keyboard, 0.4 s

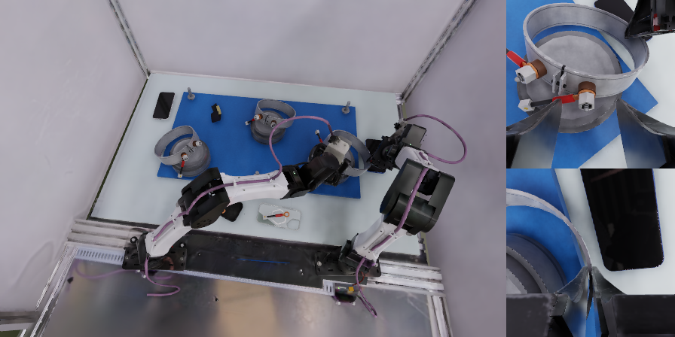R 419 881 498, -2 81 58, 88 30 -38, 5. L 255 810 442, 64 39 66, 74 -6 -67, 59. Camera 937, -1 88 47, 100 1 0

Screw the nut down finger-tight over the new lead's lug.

R> x5 L> a2 f2 w1 k1 q1 l1 x59
